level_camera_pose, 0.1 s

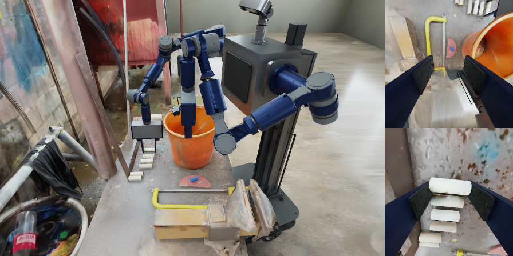R -231 789 948, -4 100 0, 99 4 12, 57. L -15 470 676, -1 99 14, -4 -14 99, 50. Camera 820, 0 56 83, 100 0 0
R442697487496600500599504512057 L496618419499599514496486599050

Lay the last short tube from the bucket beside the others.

R442700487496600500599504513022 L496618420500599514496486599049
